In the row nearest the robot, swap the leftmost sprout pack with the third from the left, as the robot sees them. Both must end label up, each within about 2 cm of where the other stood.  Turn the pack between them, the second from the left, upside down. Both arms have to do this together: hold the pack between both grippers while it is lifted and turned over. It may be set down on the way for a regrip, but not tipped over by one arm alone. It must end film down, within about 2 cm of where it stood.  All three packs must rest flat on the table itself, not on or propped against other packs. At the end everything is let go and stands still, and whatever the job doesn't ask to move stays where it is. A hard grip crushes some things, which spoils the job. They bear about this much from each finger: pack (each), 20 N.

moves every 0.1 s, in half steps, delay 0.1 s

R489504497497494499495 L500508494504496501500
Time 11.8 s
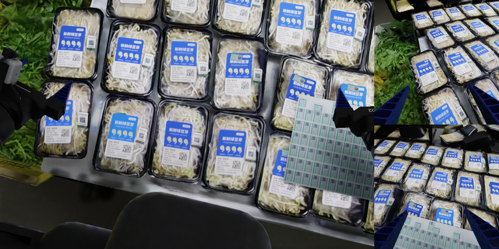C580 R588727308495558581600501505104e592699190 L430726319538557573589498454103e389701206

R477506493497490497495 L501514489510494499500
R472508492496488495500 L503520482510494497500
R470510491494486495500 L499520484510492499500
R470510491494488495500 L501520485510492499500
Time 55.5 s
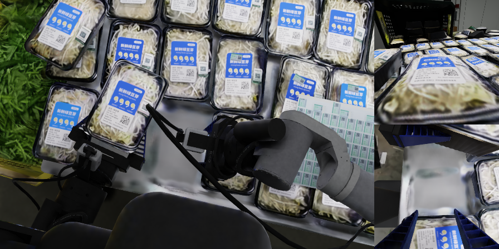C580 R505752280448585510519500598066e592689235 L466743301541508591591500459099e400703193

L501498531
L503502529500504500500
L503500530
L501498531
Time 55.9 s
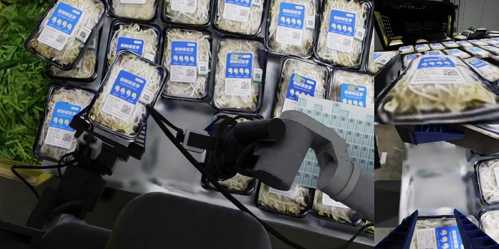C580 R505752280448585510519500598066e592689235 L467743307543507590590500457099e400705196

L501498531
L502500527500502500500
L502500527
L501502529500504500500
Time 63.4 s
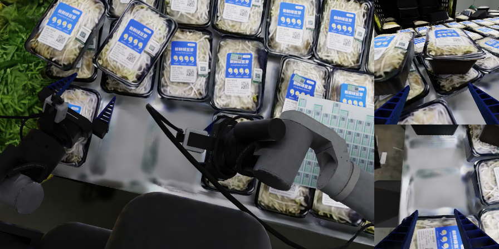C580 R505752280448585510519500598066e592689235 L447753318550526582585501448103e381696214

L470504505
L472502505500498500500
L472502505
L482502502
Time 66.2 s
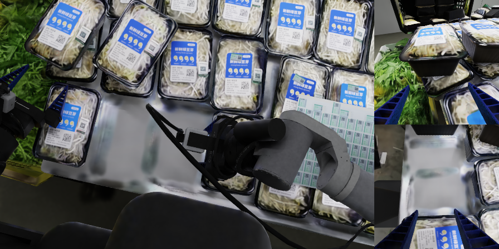C580 R505752280448585510519500598066e592689235 L420755324546526585588501452103e371682227

L492500502
L494500500
hold
hold
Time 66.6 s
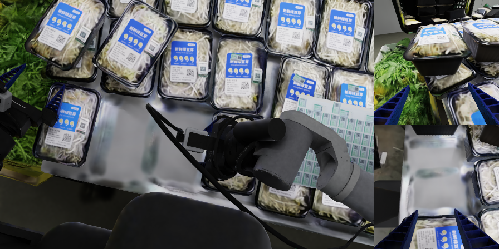C580 R505752280448585510519500598066e592689235 L419755325546526585588501452103e371681228

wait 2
L505504509
L510506520
L517506526500498500500
L512506517
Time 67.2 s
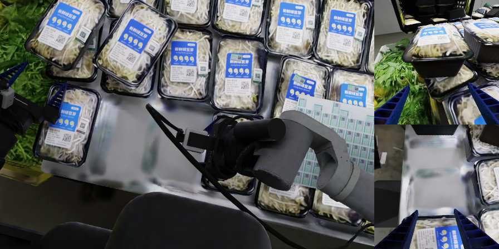C580 R505752280448585510519500598066e592689235 L421756327546526585588501452103e372683229

L510500520
L512500524
L515500527
L515500527
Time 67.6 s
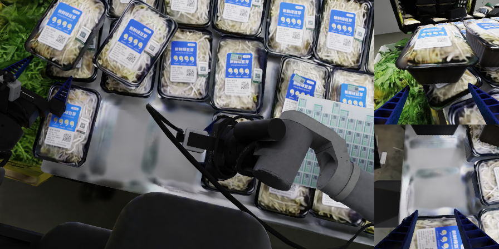C580 R505752280448585510519500598066e592689235 L423756332546526585588501452103e373686231

L510500520
L510500518
L510502520
L511500522
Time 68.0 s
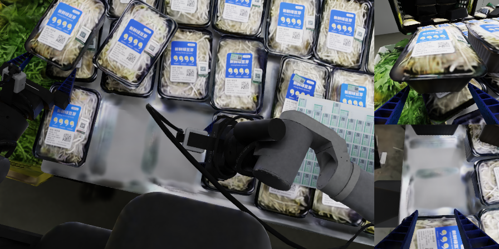C580 R505752280448585510519500598066e592689235 L425756336546526585588501452103e375688233

L510500520
L510502518
L509502516
L508502512
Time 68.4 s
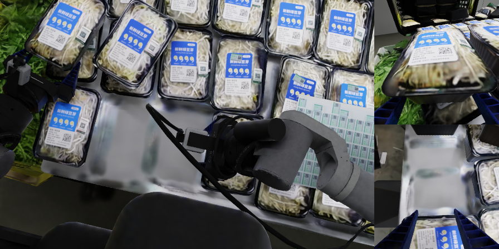C580 R505752280448585510519500598066e592689235 L427756339546526585588501452103e376690235

L508502512
L507502510
L506500511
L505500509
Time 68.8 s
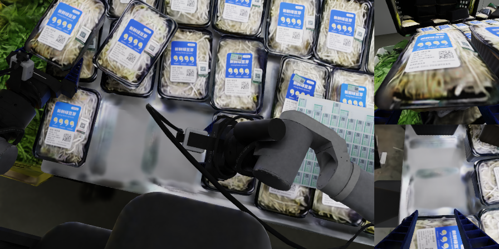C580 R505752280448585510519500598066e592689235 L428756342546526585588501452103e377691237

L505500509
L507502508
L507502508
L505502509
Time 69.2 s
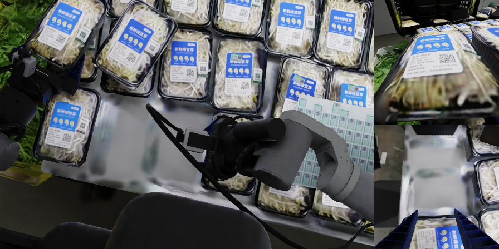C580 R505752280448585510519500598066e592689235 L429756343546526585588501452103e377692238

L505500509
L504502507
L504502507
L505500509
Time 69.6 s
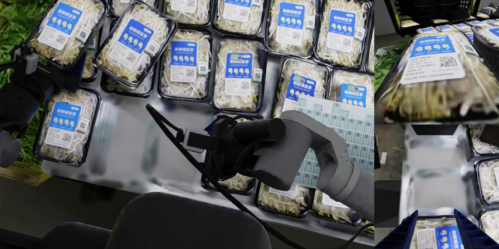C580 R505752280448585510519500598066e592689235 L430757345546526585588501452103e378692239

L507500508
L506500505
L503500501499500498495
L501500502499500498495
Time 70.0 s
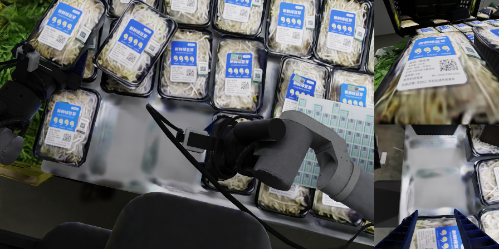C580 R505752280448585510519500598066e592689235 L431757346546526585588500452101e379693239

L501500502500500500490
L500500500500500500490
L500500500500500500490
L500500500500500500495
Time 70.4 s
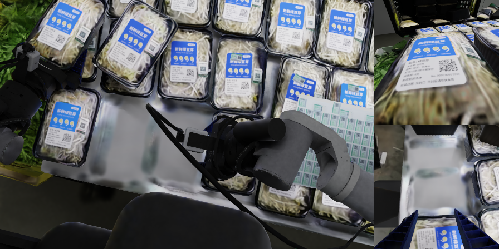C580 R505752280448585510519500598066e592689235 L431757346546526585588500452098e379693240

L500500500500500500495
L500500500500500500495
L500500500500500500505
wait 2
L490470495511496494500
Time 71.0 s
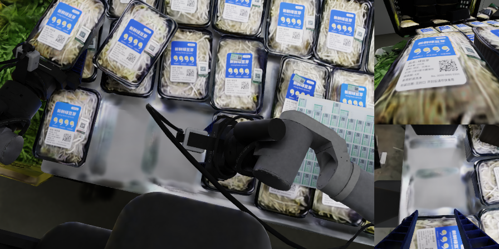C580 R505752280448585510519500598066e592689235 L431757346546526585588500452098e378693238

L479442488522494489500
L477438467522494489500
L478446450518494492500
L486466456511496494500
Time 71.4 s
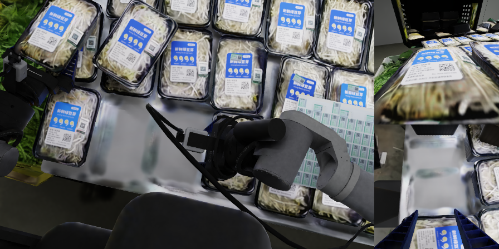C580 R505752280448585510519500598066e592689235 L426746340544511589590501456098e377691233

L492482469505498496500
L496488474
L496488474
L496488474504498499500
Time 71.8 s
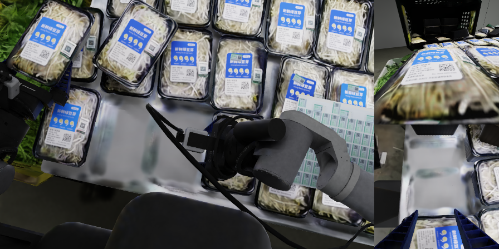C580 R505752280448585510519500598066e592689235 L425744332543509590590501457098e375689226

L496488474
L497490476
L497492478
L498492475
